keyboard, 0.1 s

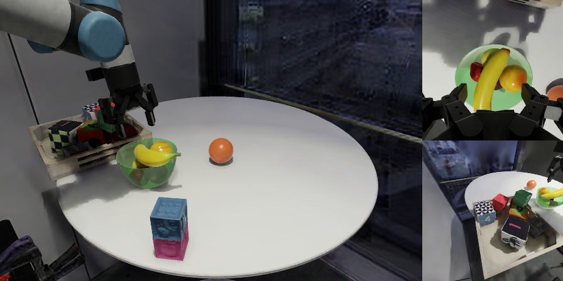R -186 316 640, 17 98 -11, 66 -3 75, 76. Camera 461, -1 48 88, 100 1 0

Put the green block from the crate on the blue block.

> a29 r6 w36 i2 q3 j4 x1
